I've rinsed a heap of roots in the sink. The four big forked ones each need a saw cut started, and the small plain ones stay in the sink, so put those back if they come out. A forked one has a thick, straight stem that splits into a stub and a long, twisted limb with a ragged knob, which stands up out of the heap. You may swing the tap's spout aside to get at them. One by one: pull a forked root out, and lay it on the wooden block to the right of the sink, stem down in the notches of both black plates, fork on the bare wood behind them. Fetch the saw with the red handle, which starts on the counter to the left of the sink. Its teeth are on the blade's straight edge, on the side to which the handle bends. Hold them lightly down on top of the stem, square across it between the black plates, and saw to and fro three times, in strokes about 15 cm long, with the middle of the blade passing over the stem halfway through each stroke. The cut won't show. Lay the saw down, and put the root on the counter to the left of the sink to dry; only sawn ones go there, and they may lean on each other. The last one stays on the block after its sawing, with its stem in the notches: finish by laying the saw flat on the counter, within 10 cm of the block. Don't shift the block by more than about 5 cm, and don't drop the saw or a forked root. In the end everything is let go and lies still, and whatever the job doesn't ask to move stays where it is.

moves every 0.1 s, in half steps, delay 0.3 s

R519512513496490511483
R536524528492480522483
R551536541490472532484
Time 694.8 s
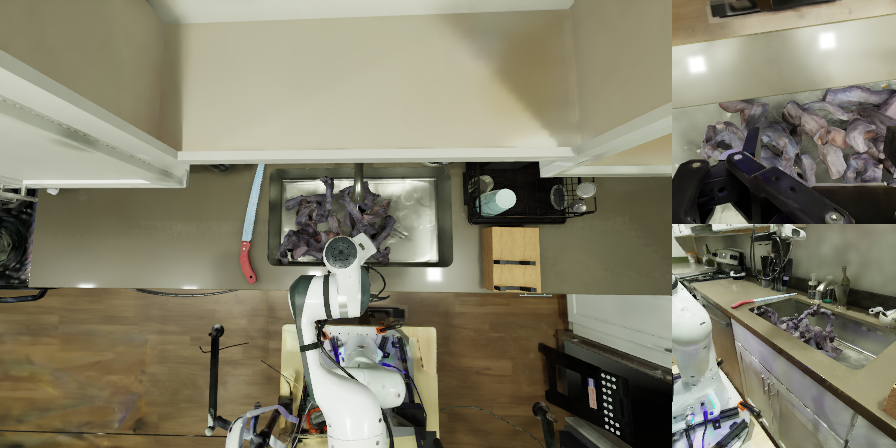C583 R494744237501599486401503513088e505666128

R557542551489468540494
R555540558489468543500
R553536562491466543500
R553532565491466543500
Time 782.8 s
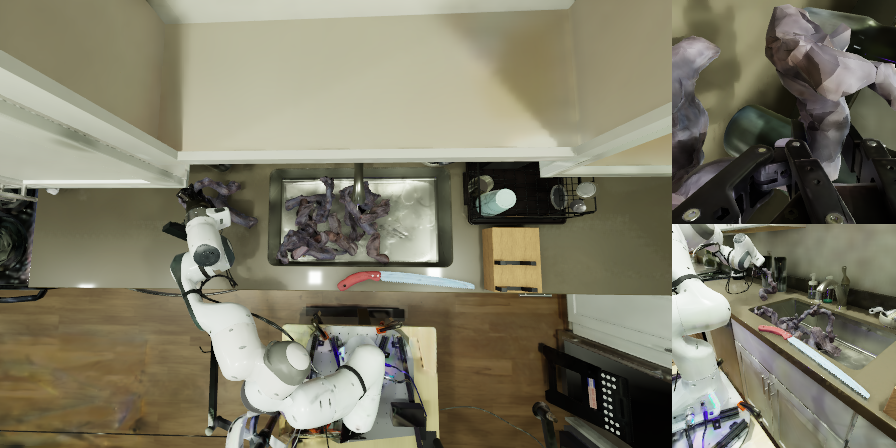C583 R360750305454559567448421534029e450695170

R506512501
R507510502
R506510501
R506510501
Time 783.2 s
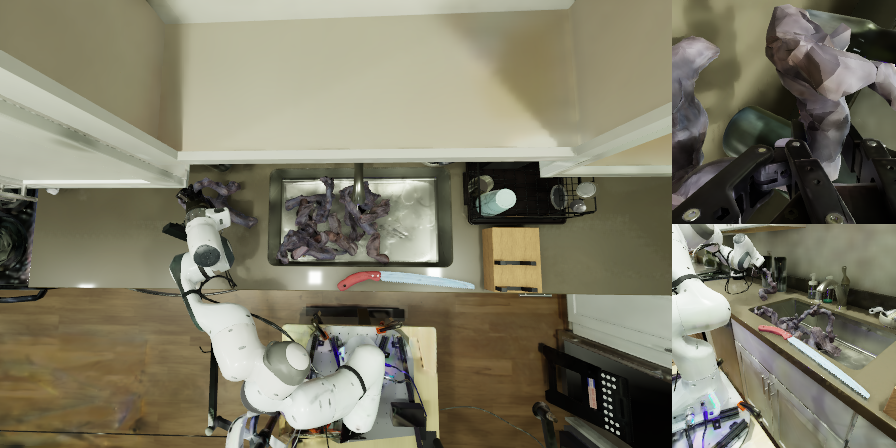C583 R359750305454559567448421533029e449695170

R506510501
R506510501497500497540
R506510501496500498540
R507510502496500498540
R504506499497500500533
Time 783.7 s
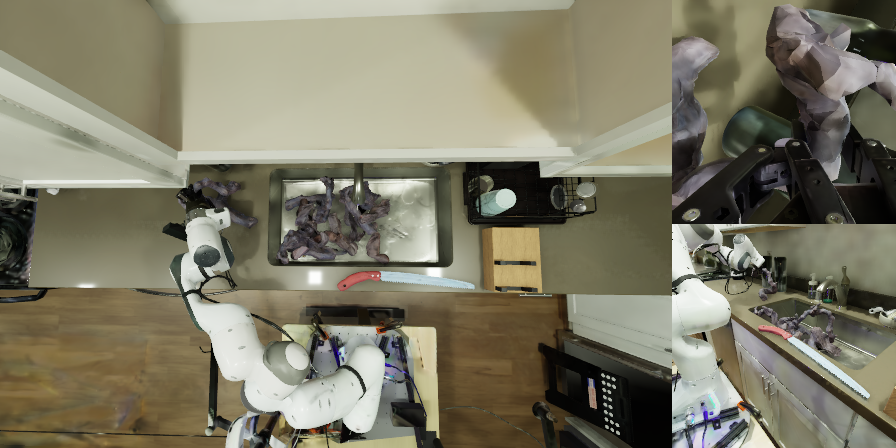C583 R359750305454558567447421533029e449695170

R502498496497500500524
R498494494498500501515
R498494494497500503506
R496494493
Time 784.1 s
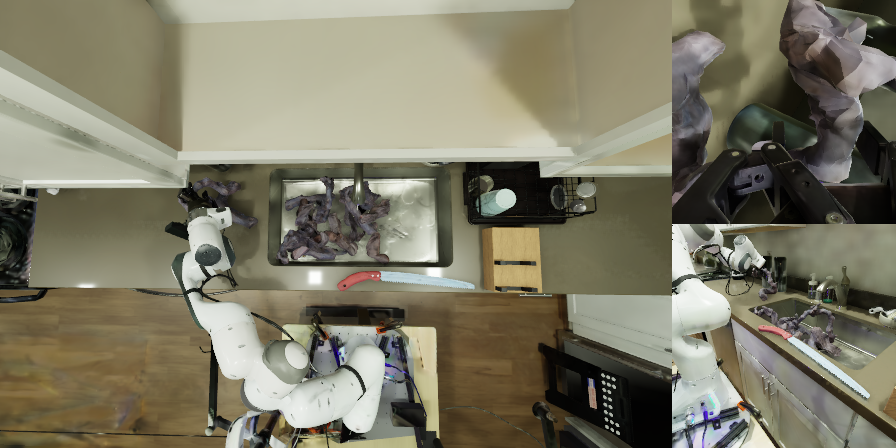C583 R360752306455559567447422533060e449696170

R496494493
R496494493
R498496494
R499498496
hold
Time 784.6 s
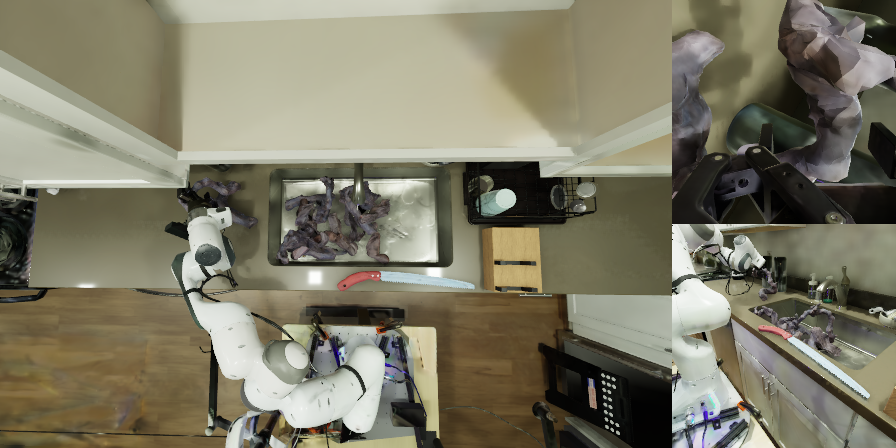C583 R360752306455559567447422533071e449696170

hold
R510494490
R515486480
R539460450499500498500
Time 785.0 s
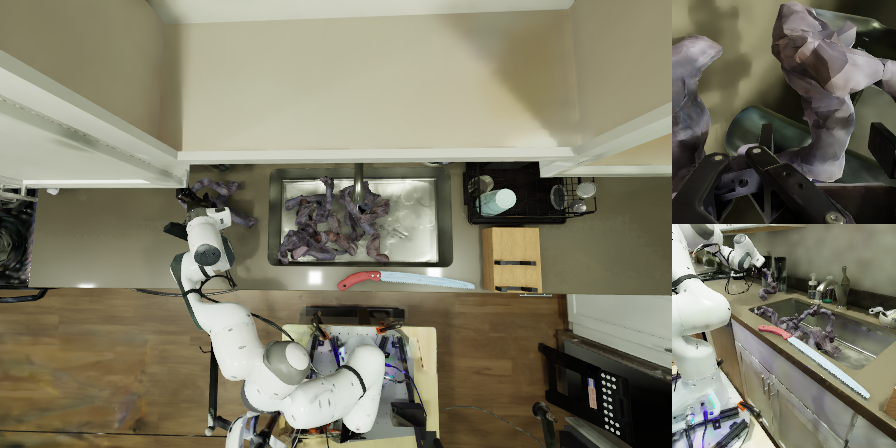C583 R360751305454559566447422533071e449695169

R562438421
R586454422496502488500
R602484432492502481500
R607514451490504475500
R609536473489504470500
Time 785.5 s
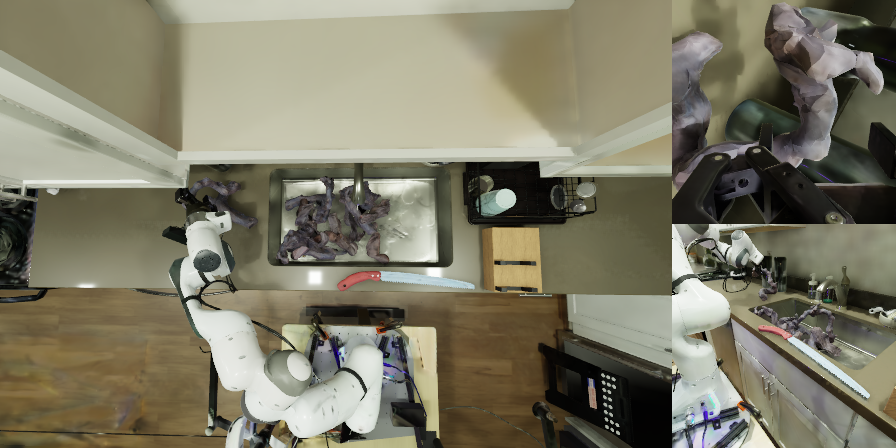C583 R364744300455559567447422533071e452690165

R607546485489504468500
R602546492491504466500
R597544496491504466500
R594540498493504467500
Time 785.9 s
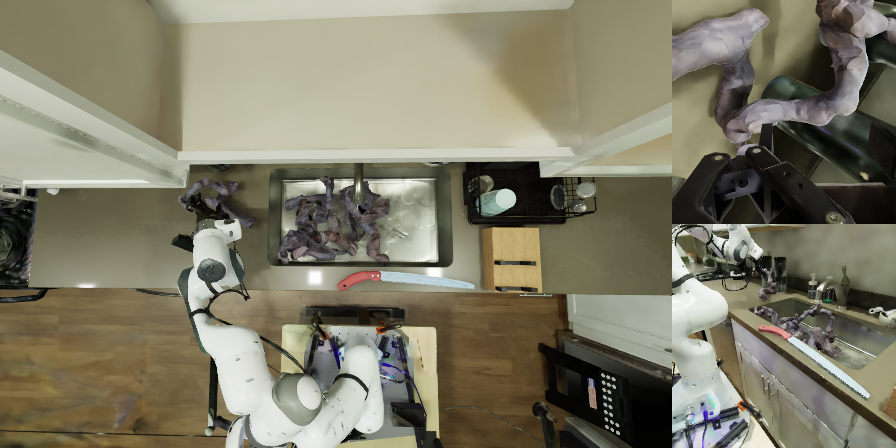C583 R378744294463567564439430538071e458682156

R592538499493504467500
R592538502492502465500
R595538505492502465500
R594536508494502464500
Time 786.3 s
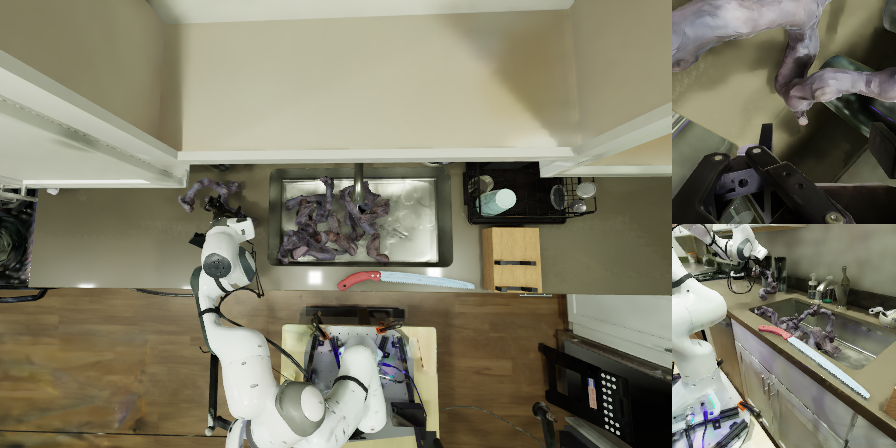C583 R393751293475576560429444543071e459681153

R596536510494500461500
R596536510494498461500
R594534511494498461500
R595534512493498459500
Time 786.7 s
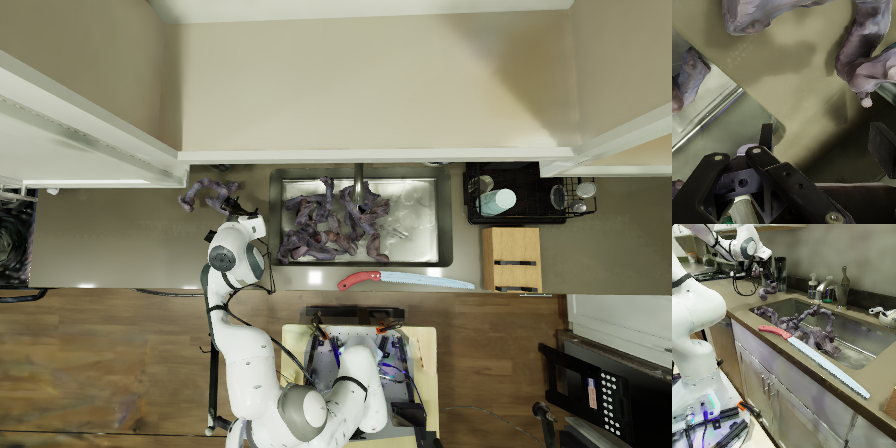C583 R407758292488584554423458548071e460680152

R597534514491496461500
R599532517491496461500
R602532520491496461500
R602532520491496461500
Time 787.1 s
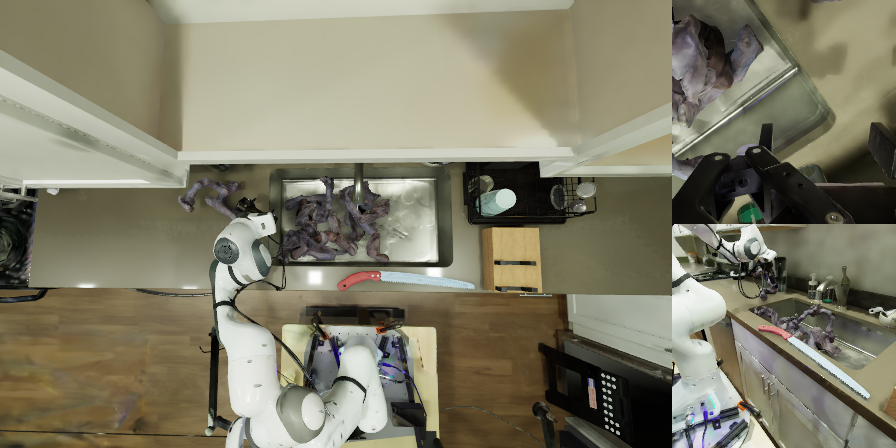C583 R420764291501588547418474551071e459681153

R602532520488496460500
R602532520488496460500
R600532521487496462500
R596532522487496462500
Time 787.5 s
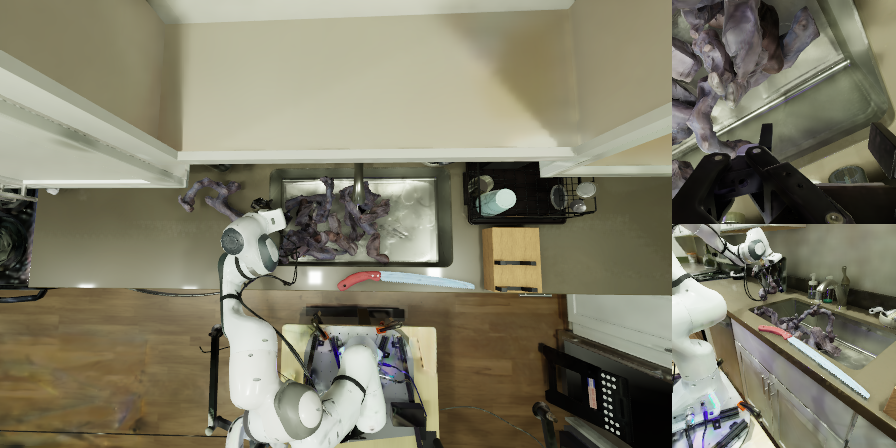C583 R434770291515591540415491552071e457683155

R594534524485496463500
R593534525484496461500
R587530527485494463500
R564520528490494469500
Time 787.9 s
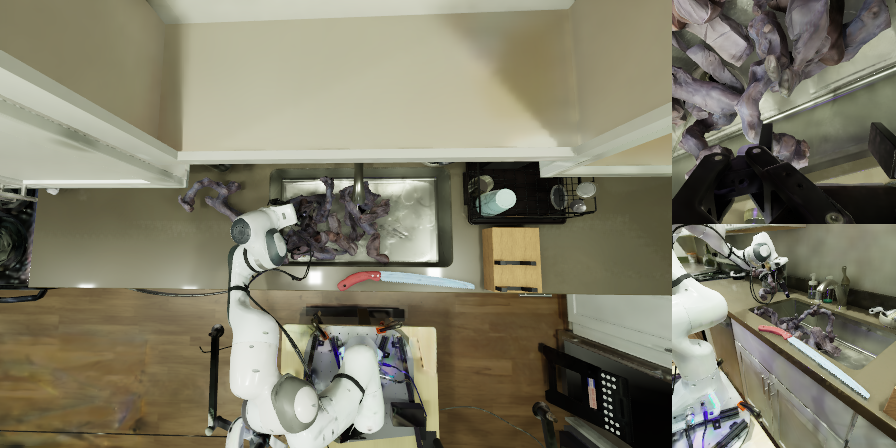C583 R449776291528591531415508553071e454686158

R548522530494494477500
R537522532498494481500
R531524532499494486500
R527522533500494487500
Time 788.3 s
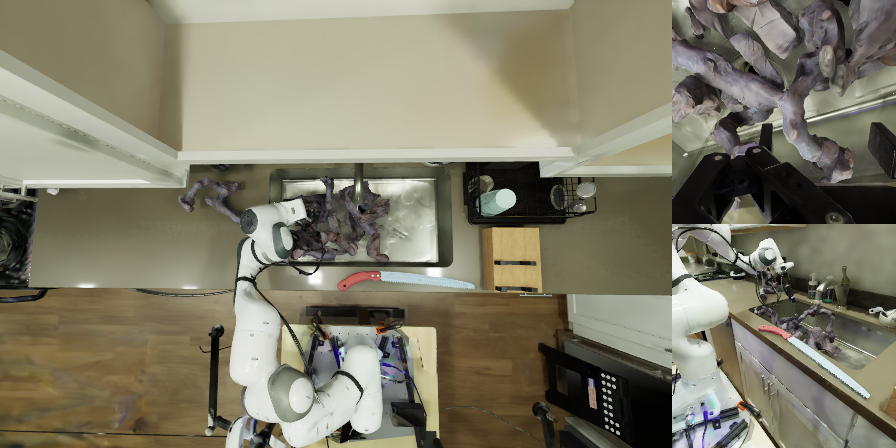C583 R461781291539589523417523552071e452689162

R522518534501494489500
R518516534502494490500
R515514534502494490500
R513512535504492492500
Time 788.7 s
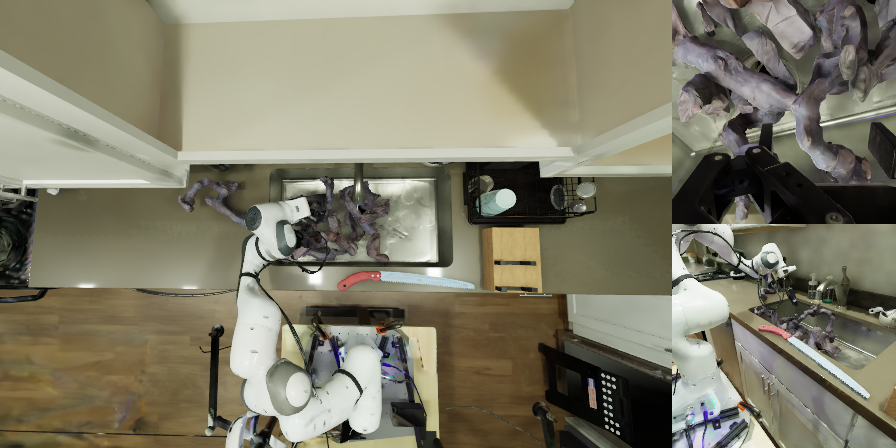C583 R466786292542588521418527551071e450692164

R513512535504492492500
R512512537504492492500
R509510534504494492500
R507506533505494493500
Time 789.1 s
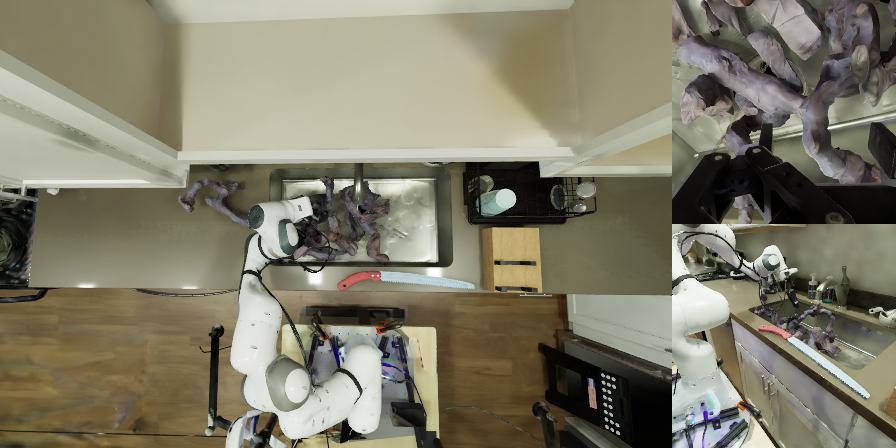C583 R468788292544588520419529551071e450693166

R501502533505492493500
R500500531505492493500
R500500531503492495500
R500500531505494496500
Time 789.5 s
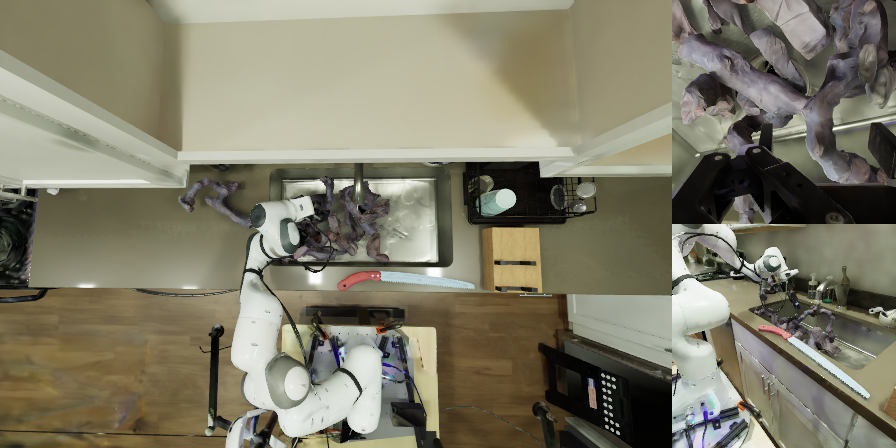C583 R469789292545587519419530551071e449694166

R502500527503494495500
R502500519502496496500
R502500512
R501498504
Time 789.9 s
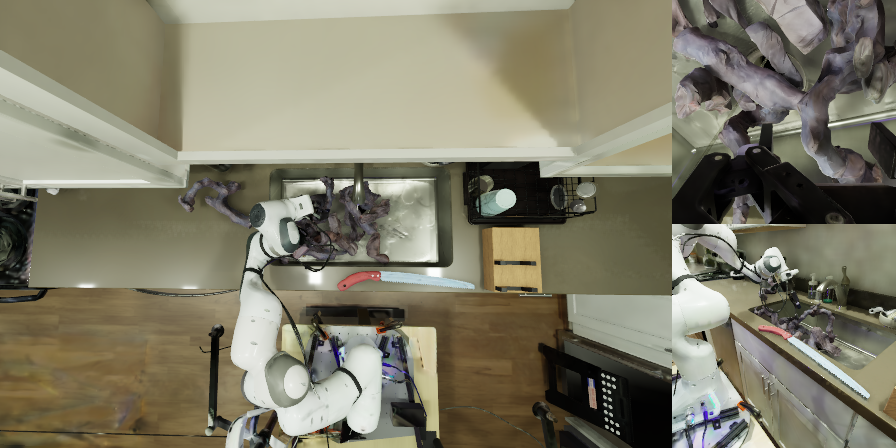C583 R469789294545587521419530550071e449694167

hold
hold
hold
R500498497
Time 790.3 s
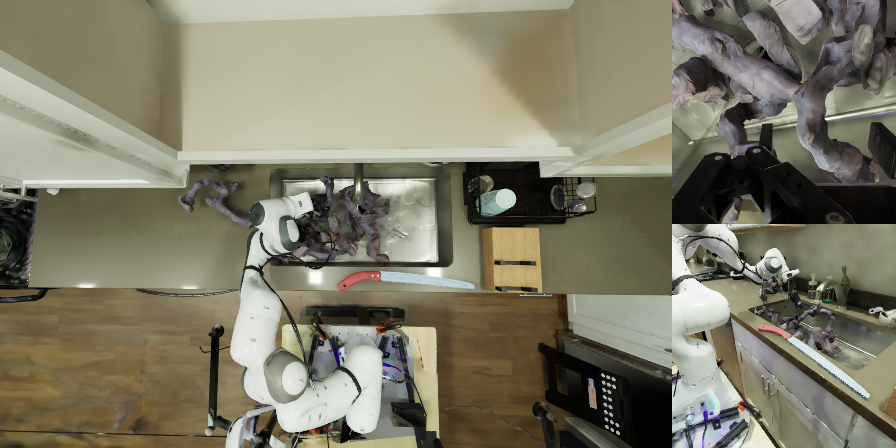C583 R469790297546586522419531549071e448696168

R500498497
R500498497
R500498497
R500498497
R500498497
R500498497
R499498496
R499498496
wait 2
R502502496
R502502496
R502502496
R502502496
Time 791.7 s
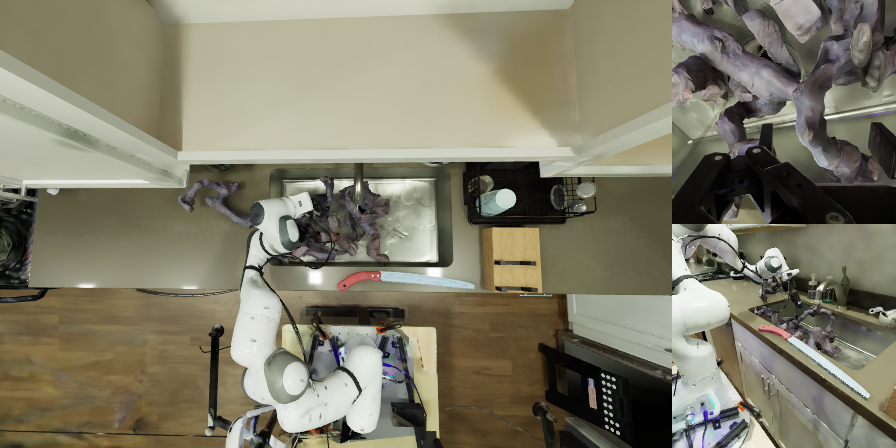C583 R469789297546586522418531549071e448696169

R517528502
R530554509501500502500
R529554513
R531562519
R530564524
R523560525
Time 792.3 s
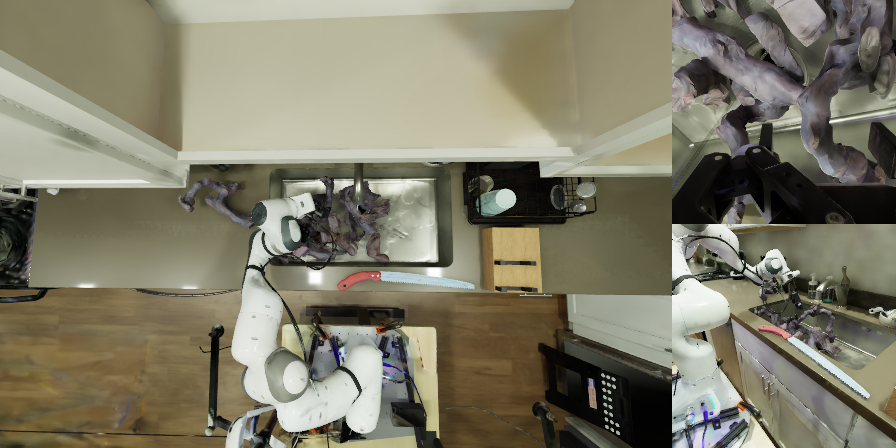C583 R471792296546586521419531549071e448696169

R520556525
R512540521
R504526517
R500516516503498500460
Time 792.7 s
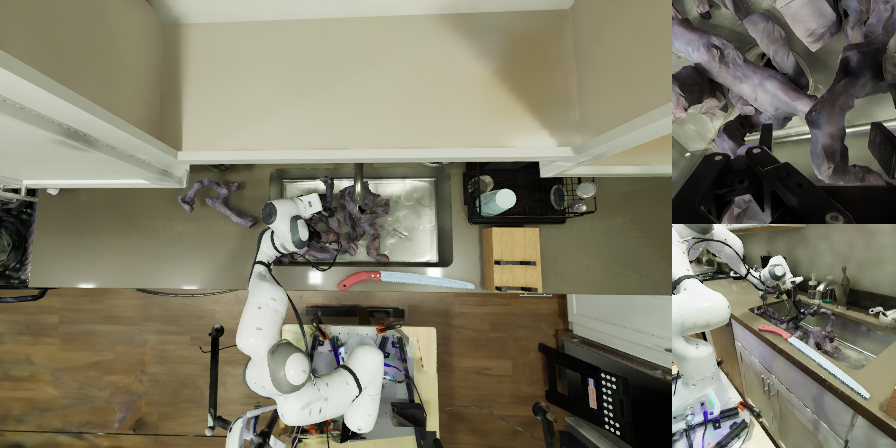C583 R476799298546586521419531549071e449698173

R497512515501498502460
R497512515501498502460
R497512515501498502460
R499510514503498500460
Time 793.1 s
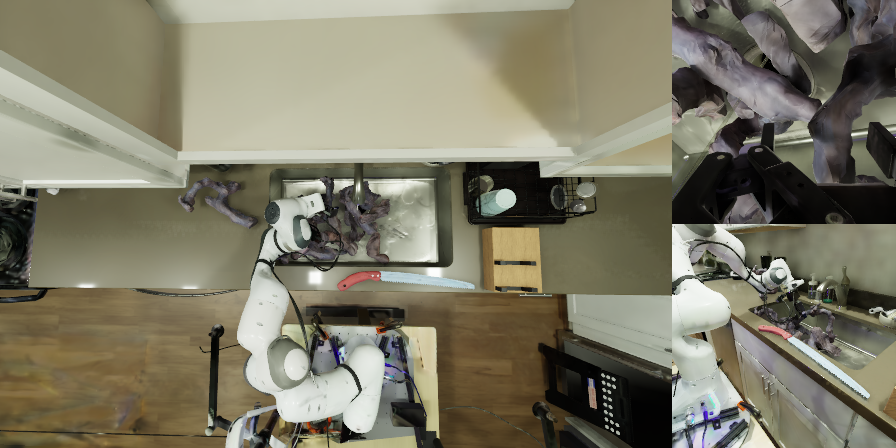C583 R477802298546586521419531549064e448699175

R505510509502498499461
R508510504500500497466
R505510503500500497466
R505510503500500497466
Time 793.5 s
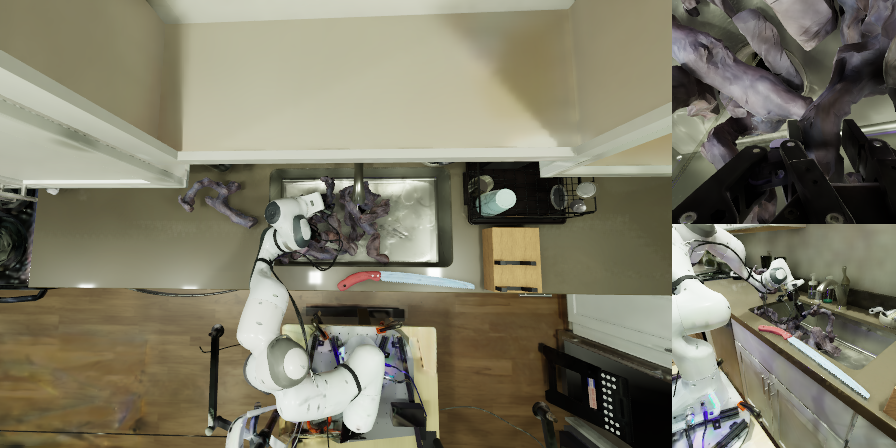C583 R476802299544587522418529549035e448700175

R505510503
R505510503
R505510503
R505510503
R502492506
R501474507
R498456510
R496442508500500497468
R495428509500502497468
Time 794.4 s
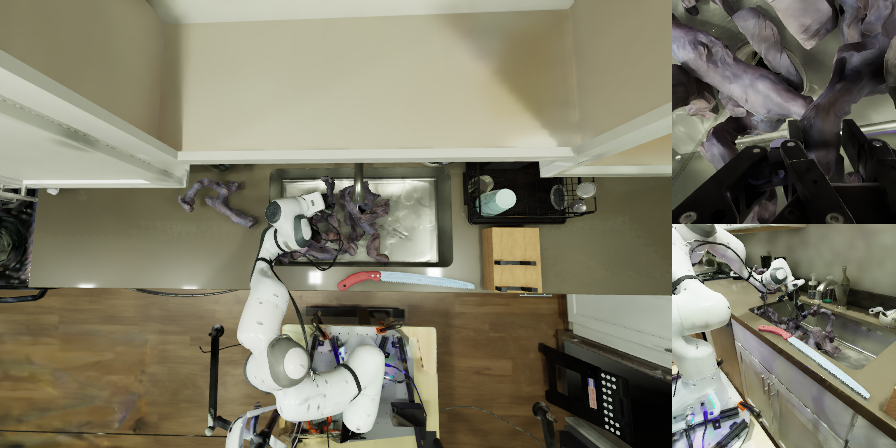C583 R476802300544587523417529548034e448700175

R493412514500502497468
R491394518503502497469
R492382519503502497470
R494372518502500499471
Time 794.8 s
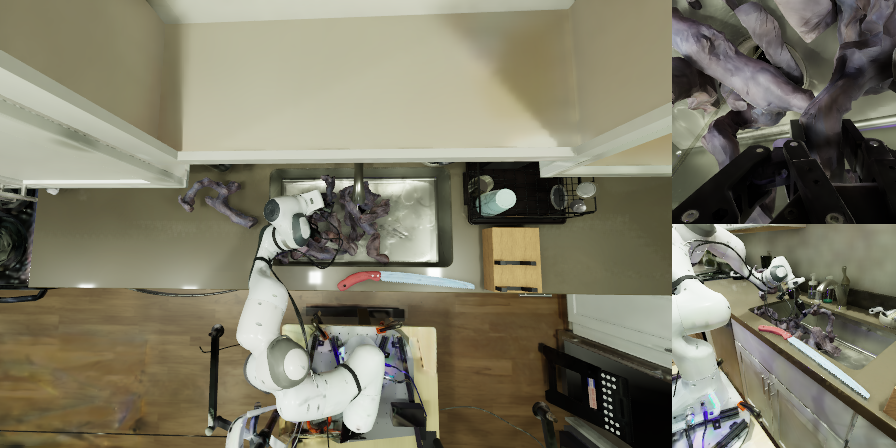C583 R476799301544587522417530548031e448699175

R496366514
R499362506
R500358497
R506360472
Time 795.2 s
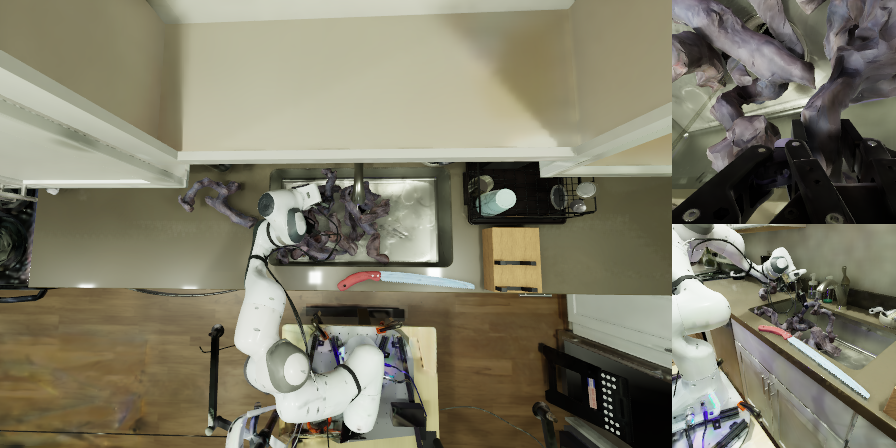C583 R475787304545586523418530548029e449698174

R510360453
R513368427
R516380409
R522394397
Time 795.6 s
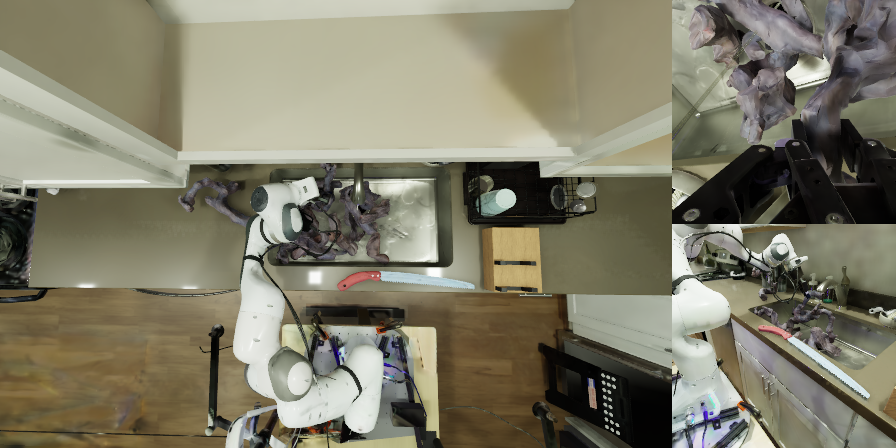C583 R475771305546586523418530548029e451694171

R527406390
R533414388496502501490
R538418386493504501490
R538420392494504499490
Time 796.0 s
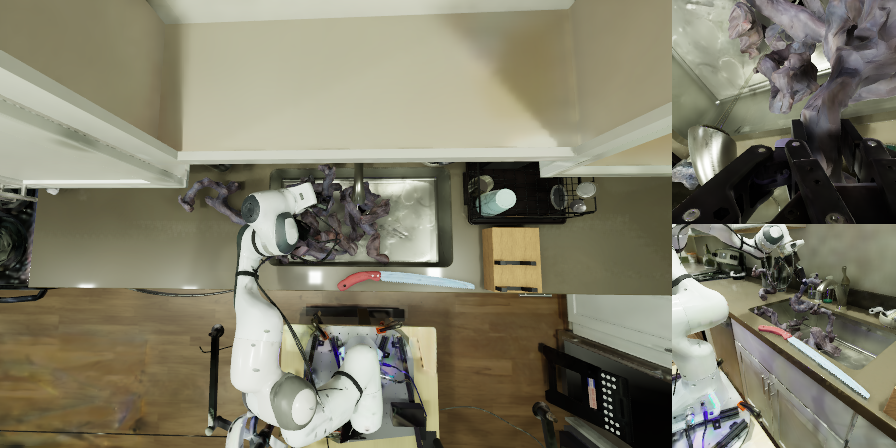C583 R476753296545585525418529548029e454687160

R535418397
R529442425
R525464451
R523484474
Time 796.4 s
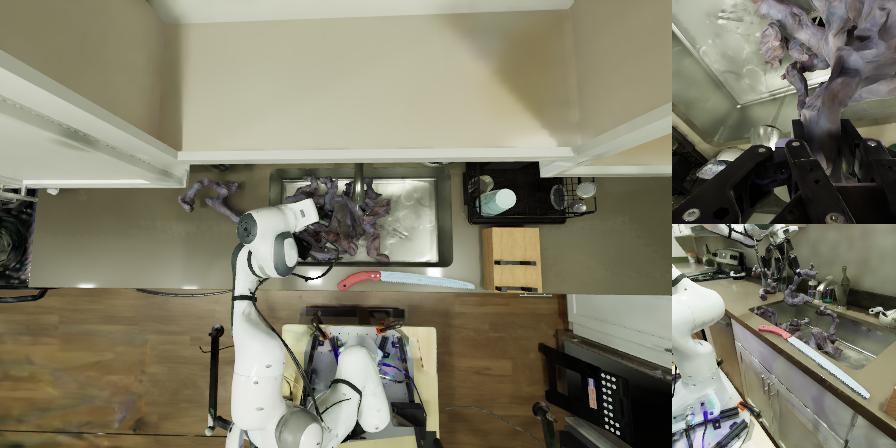C583 R479740282545586524418530549029e457682146

R526492484
R525492487499502496490
R524490488
R517490489
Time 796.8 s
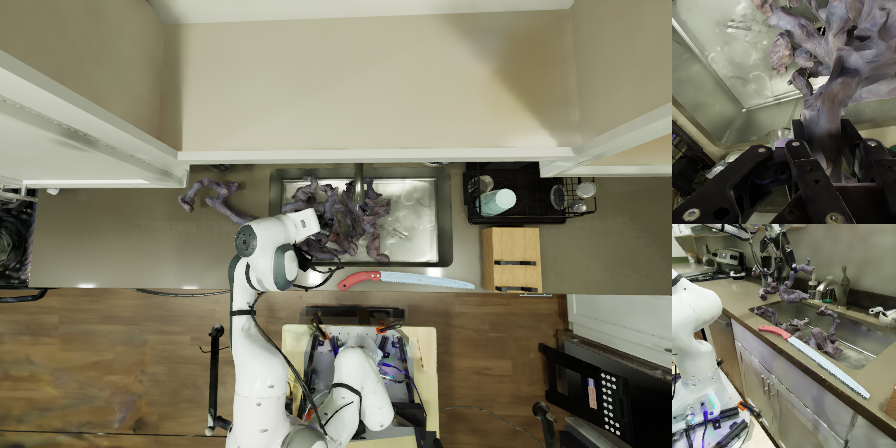C583 R479735276543587523417528548029e460680140

R509492492
R502496496
hold
hold
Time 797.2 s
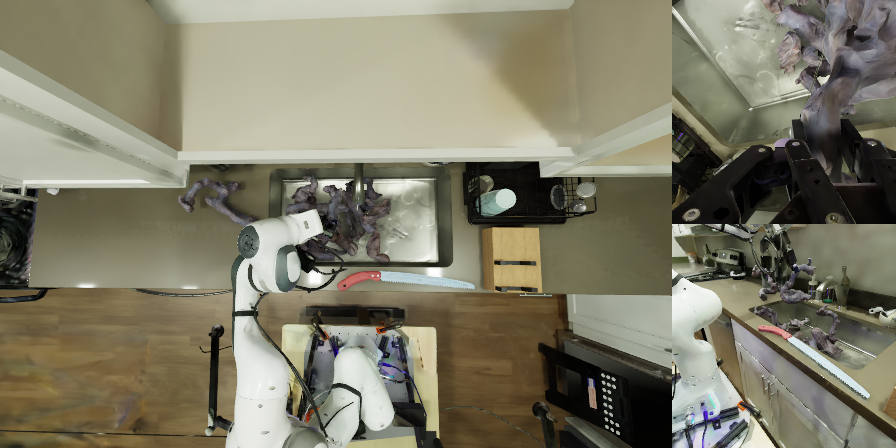C583 R482735274545586523418530549029e460680139

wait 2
R502500499
R505500496
R532496482497494500490
R554492469496488501490
R573488456496482501490
R581486454496480501490
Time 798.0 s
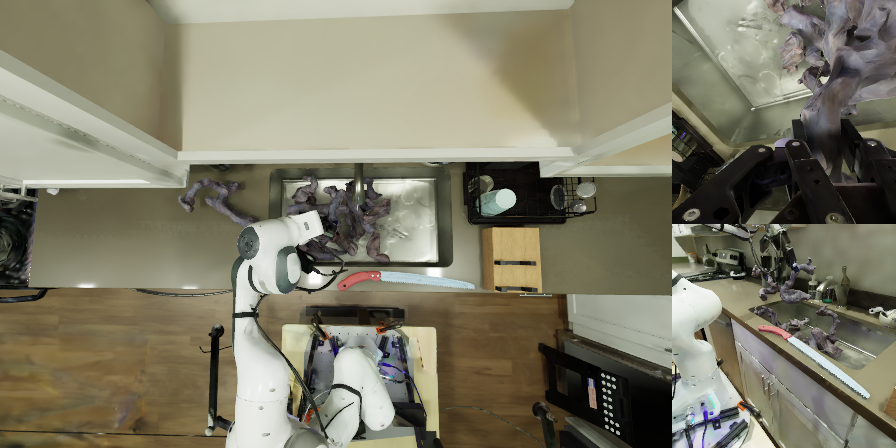C583 R483734274545586523418530548029e461679138

R581488454497478500490
R580488455499478498490
R581488457499478498490
R582486459499476498490
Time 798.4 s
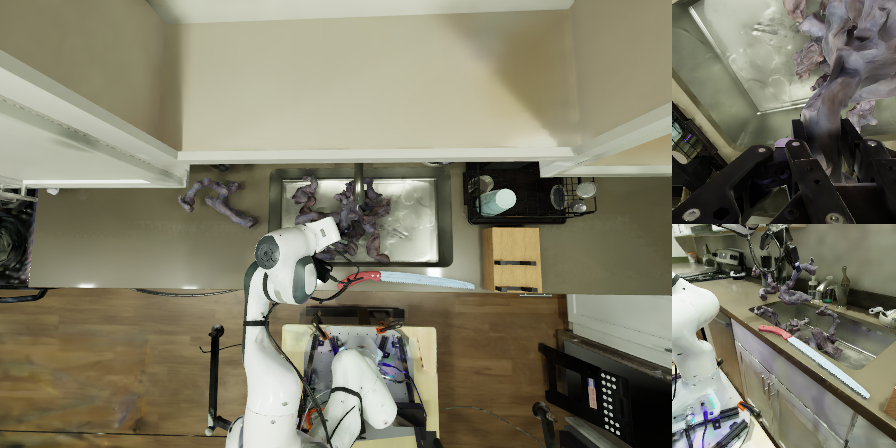C583 R494732267542588522415531542029e464678132

R582486459500476497490
R584486460502476499490
R583486463502476499490
R585484464500476497490
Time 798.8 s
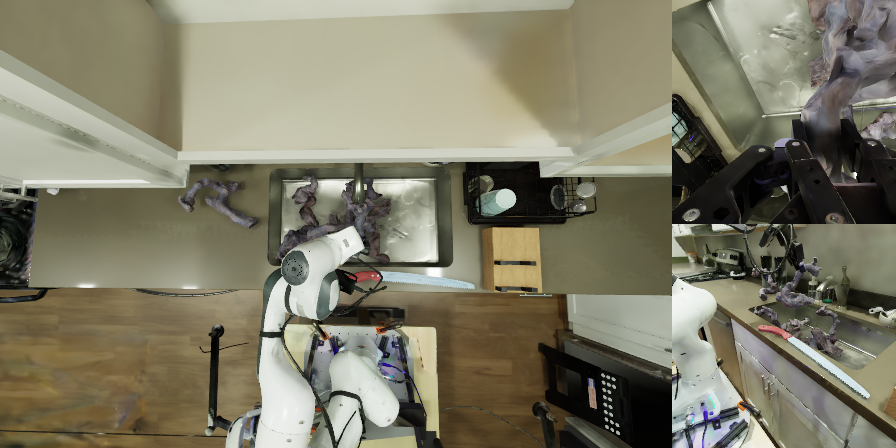C583 R506730260539589522411531532029e468677125

R584482467500476497490
R584482470500476497490
R582482471502474499490
R585482474502474499490
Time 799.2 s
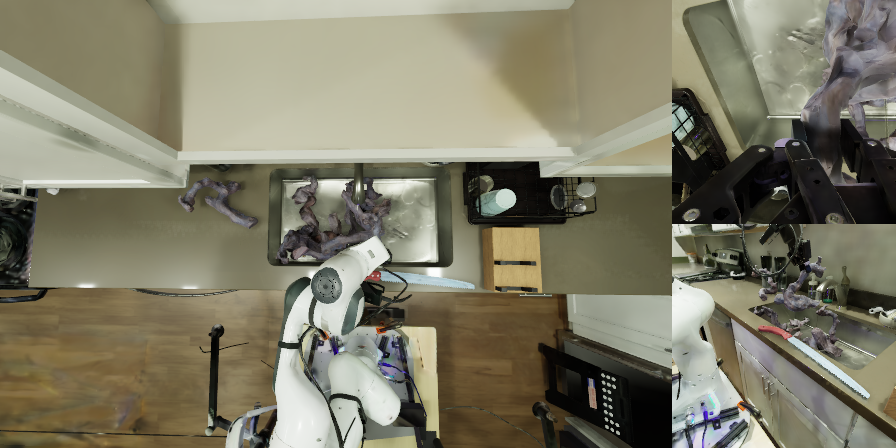C583 R520728253536590524408531521029e471677119

R585482477502474499490
R584482480500474497490
R585480484500474497490
R584480489500474497490
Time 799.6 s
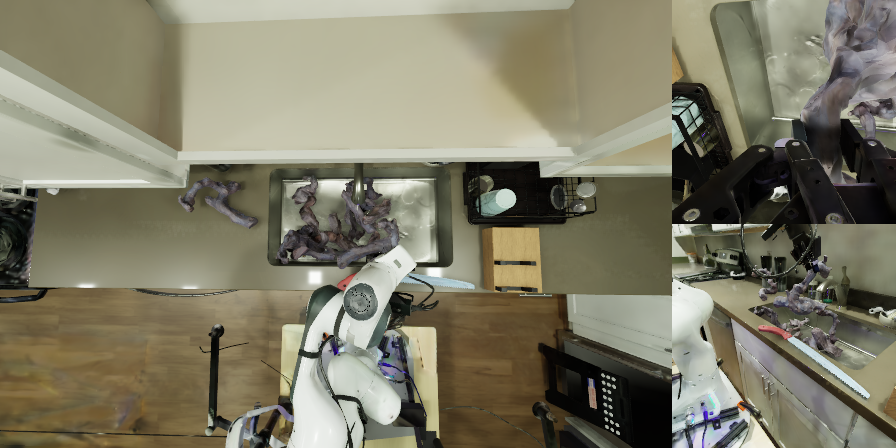C583 R534726247533591526406531510029e474677116

R585480493502474499490
R587482499502472499490
R589480505500472500490
R589478508499472498490
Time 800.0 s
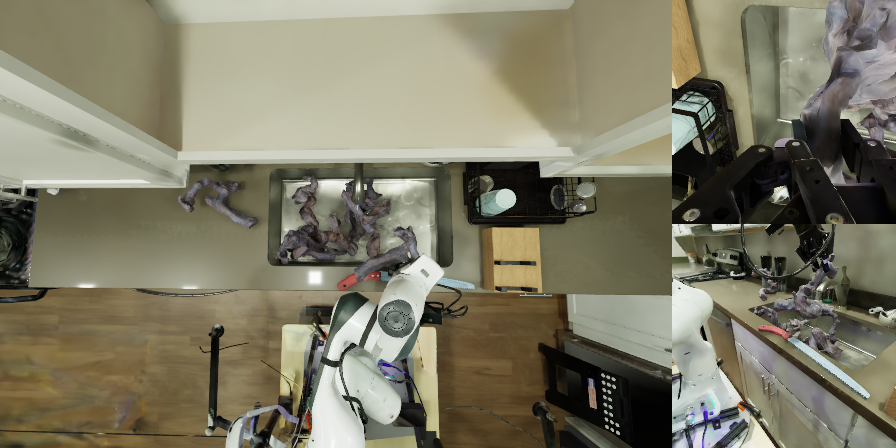C583 R548723242530591528405532499029e478675115

R591472513499472498490
R593468519502472499490
R594466524502474499490
R597466527502474499490
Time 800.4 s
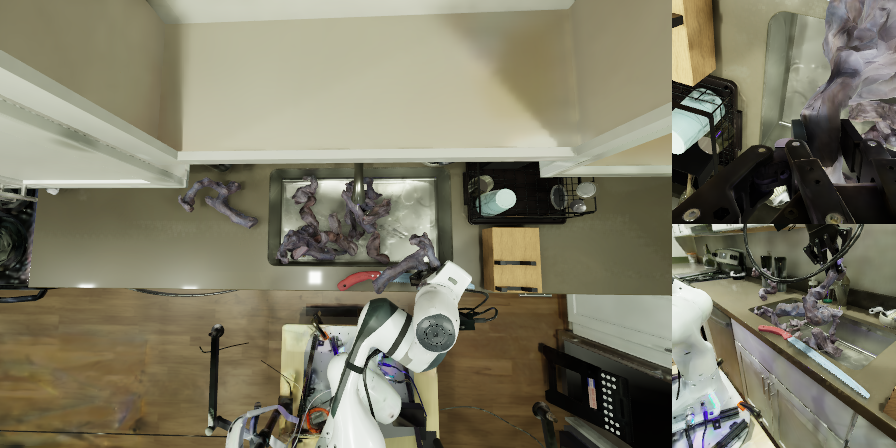C583 R562723238526592529406531486029e483673116

R598466531500472497490
R598466534500472497490
R597466537500472497490
R598466538502472499490
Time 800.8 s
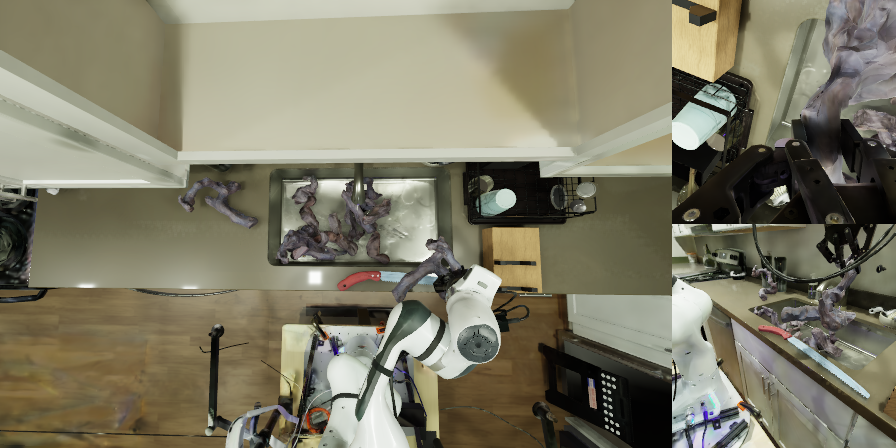C583 R576720237522592531408531475029e490670120

R597464540502472499490
R594464545503472500490
R590464547501472502490
R589464552503472503490
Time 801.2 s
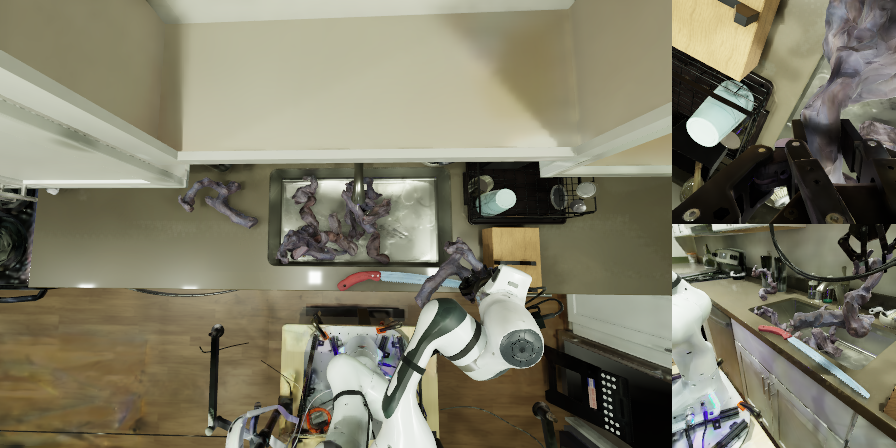C583 R591718237520592533413532463029e498667126

R588462554503472503490
R591462557503472503490
R591462560504472502490
R592462565504472502490
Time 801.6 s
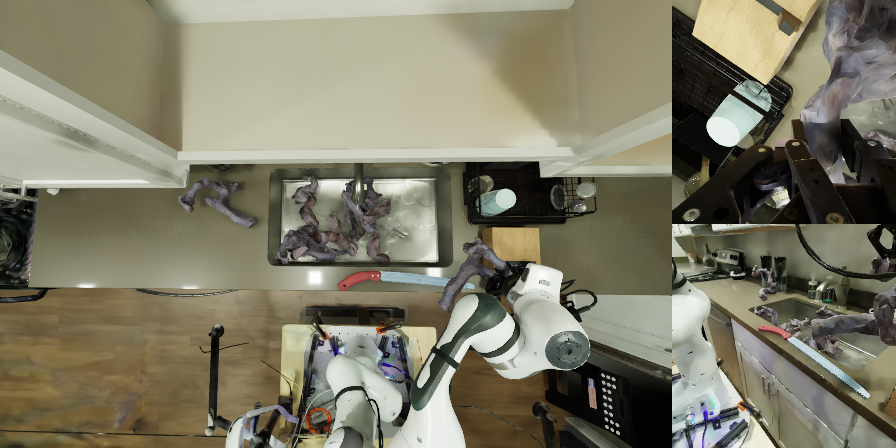C583 R605716239516593534418532452029e507665134

R591462567503472500490
R593462569503472500490
R594464573504472499490
R595464575504474499490
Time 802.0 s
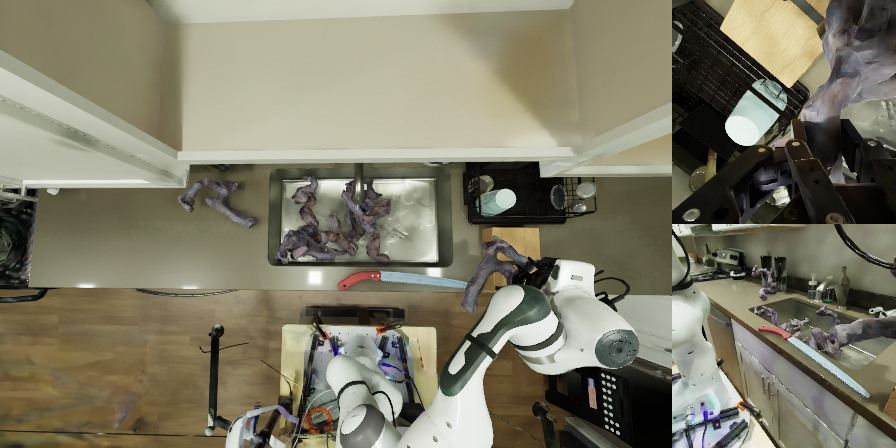C583 R619713243512593535425532442029e517665145

R592466572504476499490
R572470560504480499490
R566472555504482499490
R555474551506484501490
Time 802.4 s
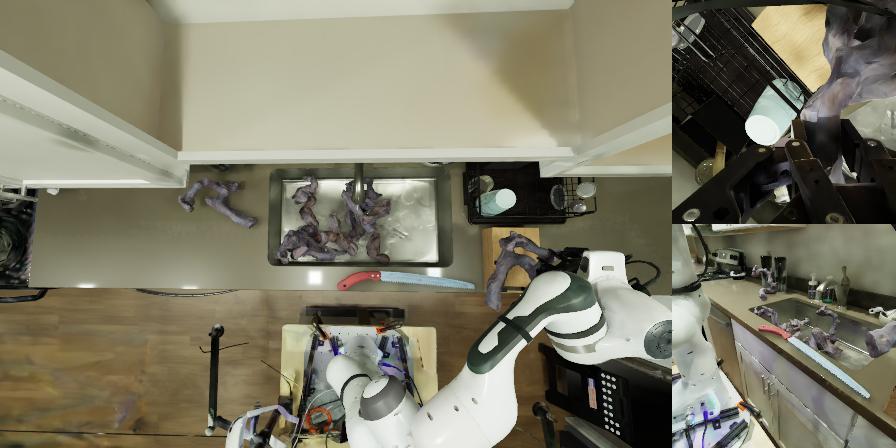C583 R631710249508593537433532433029e527668158

R549472548506486501490
R544474544506486501490
R539476541506488501490
R533478537507490499490
